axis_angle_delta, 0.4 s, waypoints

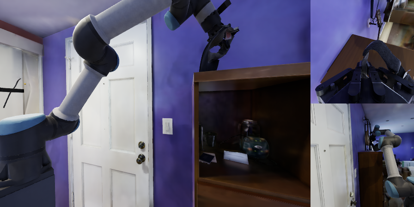R 551 -664 558, 50 -43 -75, -75 -65 -13, 9. Camera -64 -657 293, 84 55 -1, 54 -84 -1

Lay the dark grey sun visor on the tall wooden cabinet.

position: 2.7 -2.4 -4.5; rotation: 0.98 -0.21 0.02 0.6; gripper: 0.0
